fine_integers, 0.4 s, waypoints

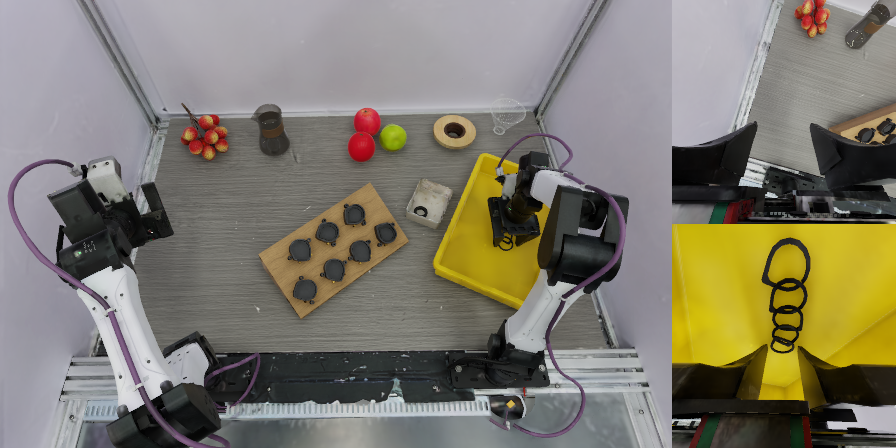R 308 -392 18, 14 -3 -99, 2 -100 3, 50. L 235 406 253, 75 19 -63, 29 -96 5, 84. Camera -173 15 951, 50 1 -87, -1 -100 -2
30767,-39200,1845,31038,350,2172,4961,23509,40581,25339,-27322,-4351,-13100,8420

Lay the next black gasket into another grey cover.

30779,-39159,1843,31065,374,2185,4779,23508,40578,25335,-27329,-4347,-13097,8420
